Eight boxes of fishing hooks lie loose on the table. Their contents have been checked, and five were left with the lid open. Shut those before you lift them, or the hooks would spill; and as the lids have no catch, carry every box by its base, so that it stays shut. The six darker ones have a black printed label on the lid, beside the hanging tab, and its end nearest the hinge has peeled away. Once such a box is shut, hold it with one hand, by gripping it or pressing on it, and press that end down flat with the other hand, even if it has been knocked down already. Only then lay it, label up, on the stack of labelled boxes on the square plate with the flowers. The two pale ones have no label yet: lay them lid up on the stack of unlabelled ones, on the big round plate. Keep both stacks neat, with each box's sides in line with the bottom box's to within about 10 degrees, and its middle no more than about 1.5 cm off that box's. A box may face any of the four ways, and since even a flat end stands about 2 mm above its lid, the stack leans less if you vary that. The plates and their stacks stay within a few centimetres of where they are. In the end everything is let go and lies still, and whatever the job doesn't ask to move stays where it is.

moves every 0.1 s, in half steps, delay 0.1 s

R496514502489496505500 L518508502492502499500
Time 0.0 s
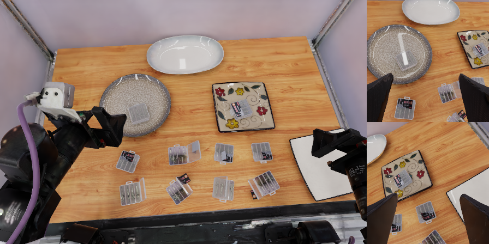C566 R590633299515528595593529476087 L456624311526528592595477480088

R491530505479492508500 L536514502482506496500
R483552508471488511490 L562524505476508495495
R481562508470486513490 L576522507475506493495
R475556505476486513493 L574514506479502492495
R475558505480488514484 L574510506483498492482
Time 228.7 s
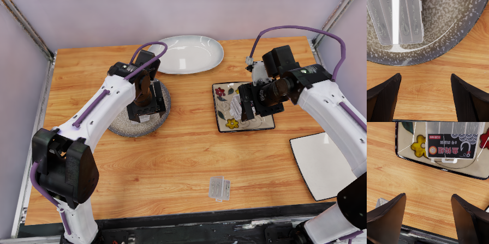C566 R554668326478594526594514530064 L473680331498597522597497522065

R478512447500502520484 L565470445502502482483
R476514449501502522484 L563476445502500480483
R478530429495502522488 L570480432500500480487
R480520443496502518500 L561478447500500482500
R477516451498502520487 L566476447500500480484
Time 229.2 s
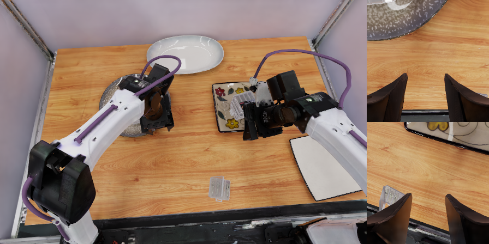C566 R553672312470592524593523529048 L483680319504598521598492519048

R477520453498502520487 L566478447500500480484
R479530439496502520490 L568484437500500480488
R478530433494500519489 L577484428498502480486
R475528437495500522489 L581482427499502478487
R477524451496500520492 L567482443500500480490
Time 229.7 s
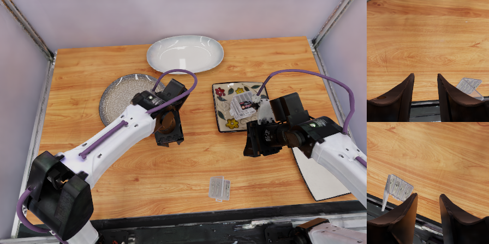C566 R551676301462590523591531528029 L494680309510598519598487515025

R477528451494502519490 L565484445500498480489
R475530451494502519491 L565486443498498480489
R476534447494500519487 L567490441498498480489
R476534445494500517493 L569490440498500480495
R477530455494500517492 L565490445498500480492
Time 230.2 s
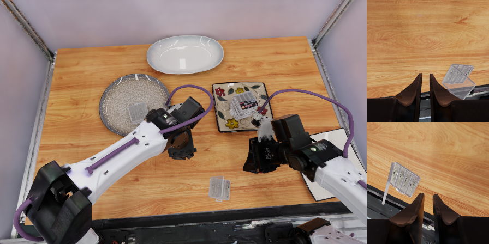C566 R550682290455587522588539527012 L505681298517597518597481513006

R476530461494502517500 L560490453498500480500
R478530467494502515500 L553490458498498482500
R479528469494502515500 L549490461498498482500
R479526475494500515496 L545490463498498484500
R480524480494500515500 L542492465498500484500
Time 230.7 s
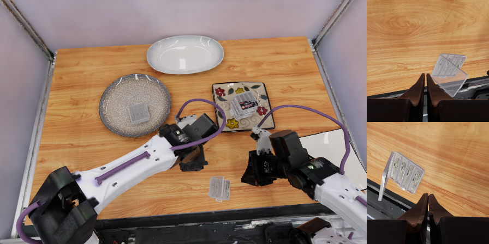C566 R548688283450584521586545526002 L513684290522596517596476511000

R482524482494500515500 L540492468498500484500
R482524484494500513500 L535494472498500484500
R482522486494500513500 L533496476498500484500
R481520490497498512500 L531496477498500486500
R483514492497498512500 L526492481497500488500
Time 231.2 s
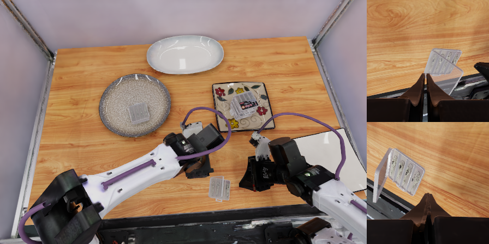C566 R546692280446582520583550524000 L518686286526595517596472510000

R487516494495498509500 L524492483497500488500
R487516492493498507500 L522496482497500488500
R489518493493498505500 L518498484495500489500
R491520489491498505500 L516500484495502489500
R493520489491498505500 L518500486495502489500
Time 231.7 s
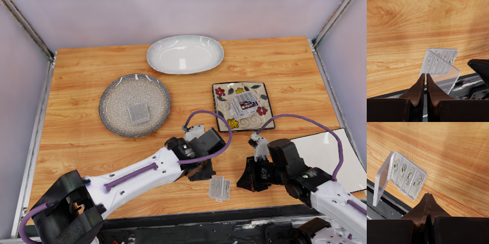C566 R545694280443579521582552525000 L520687285529594518595469510000

R493516489492498503500 L516502486495502491500
R493514489492498503500 L516502486495502493500
R493512489492500503500 L514500487497500494500
R495512489492500503500 L512500485495500493500
R495512487492500501500 L510502485494500495500
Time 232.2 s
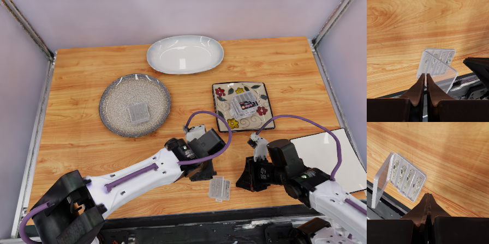C566 R544694280442579521581553525000 L521688285531593518594467509000

R497510488492498501500 L508500487494500495500
R497506492494498501500 L510500487494500495500
R498502496 L508500487
L505500491
L503498494
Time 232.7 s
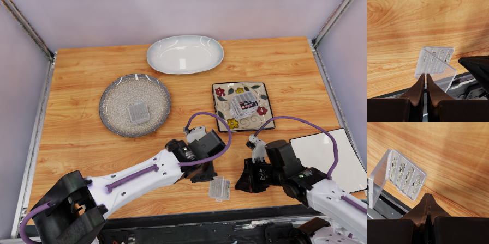C566 R544696279442579518581554524000 L522688283532593517594466510000

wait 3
R500502502
R500504502
R498508502
R498512500
R498514500
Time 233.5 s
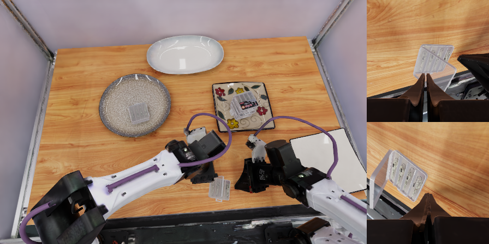C566 R544696279441579518580554524000 L523688283533593516593466510000

R498514500
R498514502
R498514502
R498514504 L502502500
R498512504 L504504500
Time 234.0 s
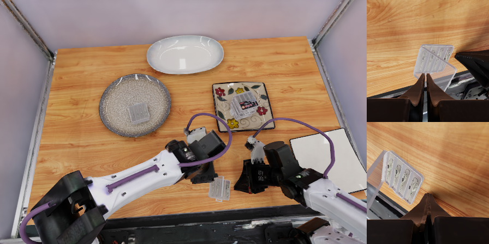C566 R543698279441579517580555524000 L523688283533593516593466510000

R498514502 L514514500
R500516500 L525522497
R504518496 L537530496
R509518495499502494500 L543538495
R511518493499502492500 L548536500
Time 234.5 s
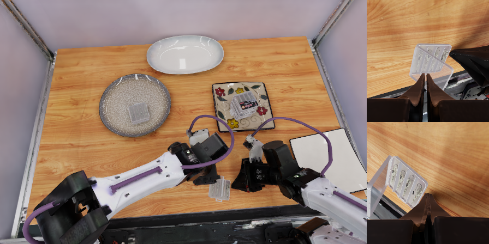C566 R542698280439577518578557525000 L525690281533593515593465509000

R513518493497502492500 L554526506
R513518493497502492500 L554518516504498498500
R513518493497502490500 L552518520506496497500
R513518493497502492500 L538522520506496499500
R513516493497502492500 L526524517504496500500
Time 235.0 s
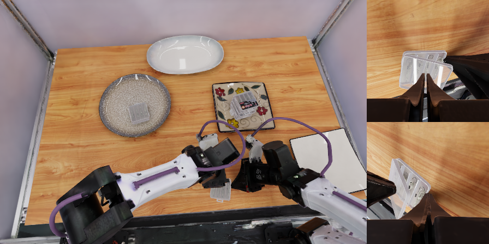C566 R541698280438576519578558525000 L532695280533593513593466509000

R515510496499502492500 L520522516
R516502500503502494500 L518520516
R516488500503502494500 L516518516
R516476500505502494500 L515516514
R514468502505500494500 L513516512
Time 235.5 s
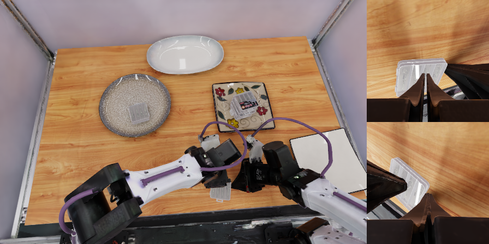C566 R542698279439577519579557525000 L534698281533593513593466509000

R509462507506500499500 L511516511
R505462513506500499500 L509516511
R500458518508500501500 L507516509
R497456522508500501500 L505516509
R497456524510500503500 L505516509
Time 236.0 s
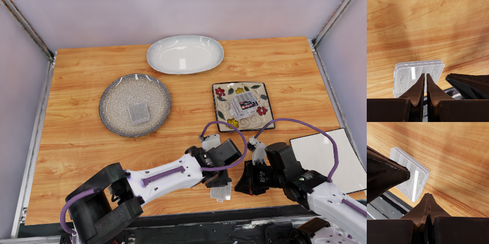C566 R544696277441579518580555523000 L534698281534593514593464509000

R497456522510500503500 L503516508
R497460522510500503500 L503516506
R497464522510498503500 L500516504
R497468522510498503500 L494516501501498506500
R497472522510498503500 L490516499501500506500
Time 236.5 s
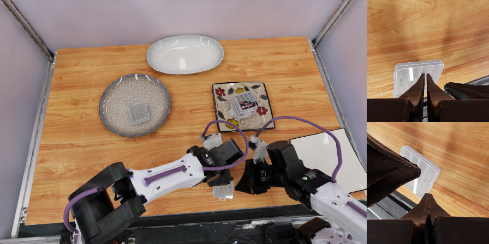C566 R544693277441579518580555523000 L537698282536592515592463510000

R495472522510500503500 L486516498501500508500
R495472524510500503500 L486516498501500508500
R494474521510500503500 L486516498499500508500
R496482514508500503500 L486516498499500508500
R500494504 L486516498499500508500
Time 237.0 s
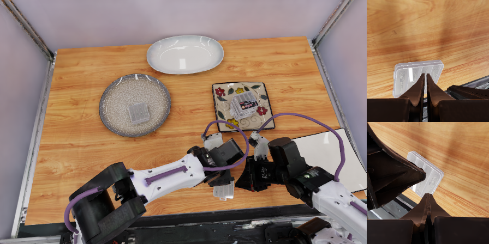C566 R543690280440577520580555525000 L537698282536592516592462510000

L484516498499500508500
L484516498499500508500
R500504498 L484516498499500508500
L484516498499500508500
L484516496499500508500
R500504498 L484516496499500508500
L484516498499500508500
L484516498499500508500
L484516496499500508500
L484516498499500508500
L484516498499500508500
L484516498499500508500
L484516496499500508500
L484516498499500508500
L484516498499500508500
L484516498499500508500
R516500498 L490498501502500504500
R532498500 L494480503504500500500
R553494498 L494452503
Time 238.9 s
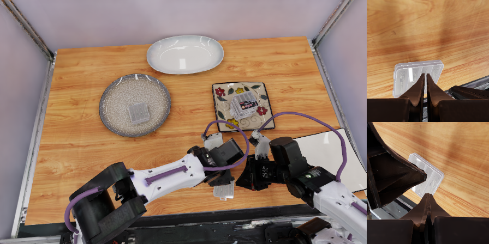C566 R544690281440577522580555525000 L537698283536592516592462510000

R565490491 L494424503
R566484485498492500500 L492418497509504509540
R564480483500488502500 L495414491510510515540
R554476484500486502500 L496430485513518524540
R546470489502486504500 L490452481514524534540
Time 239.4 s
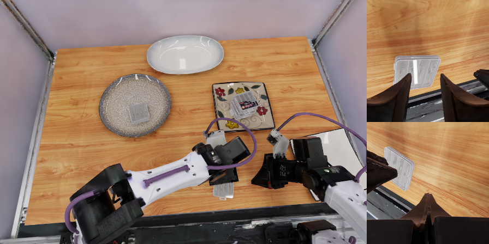C566 R558690282442578524582554520000 L537693283529594519595469508039

R540470488502486504500 L482480482513526542540
R536474488500486504500 L474508483510526550533
R532476488500488504500 L468516484509524547511
R527476489499488506500 L469508488507520541505
R523476489499488506500 L473498493505516531500
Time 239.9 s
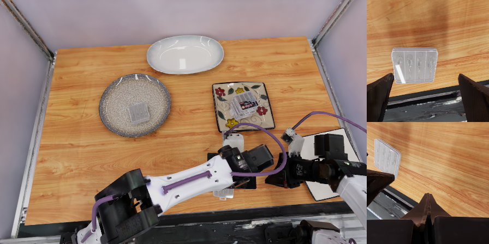C566 R567688282442578524582553522000 L537693281510597524599491493086

R521476490499490506500 L478490497503512523500
R517476492499490506500 L482488498502510514500
R515476492499492506500 L484486498501508508500
R507478493499492506500 L488482497500506504500
R505478494499494506500 L494480497
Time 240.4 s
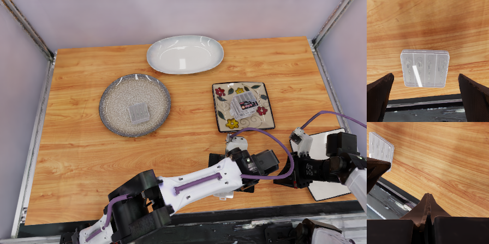C566 R573686282442578522581553524000 L535695280500597526599503488086

R505478494499494506500 L494480495
R502478496499496506500 L496480496
R504478496499496506500 L496480496
R502478496499496506500 L498480498
R504478496499496508500 L500480498
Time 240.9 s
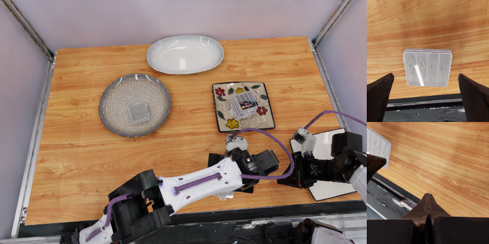C566 R576686282442578522581553526000 L534695280499597525599505487086

R502480496499498508500 L502484498
R496480496499498508500 L502486498
R492480497499496508500 L502488498
R490480497499496506500 L504488498
R490480499499498506500 L504488498
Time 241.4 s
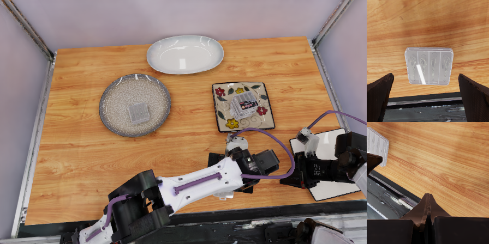C566 R577686282442578522581553526000 L533694280498597525599505486086

R490480499499498506500 L504488498
R492482499499498506500 L504488498
R492488499 L504490498
R494494497 L504492498
R496500498 L502496498
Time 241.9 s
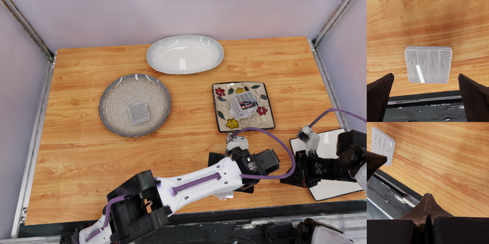C566 R576683282440577521579555526000 L534693280499597526599504486086

hold
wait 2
L500510500
L500518500
L500526500
L500534500
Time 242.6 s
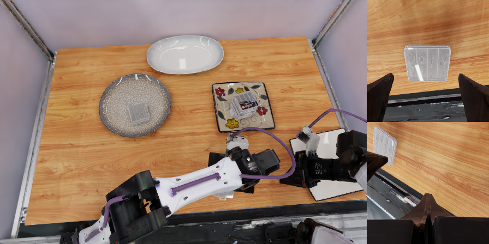C566 R576683282439576521579556526000 L534693280500597525599503486086

L498534500
L496538500
L498538500
L496538500
L496540500
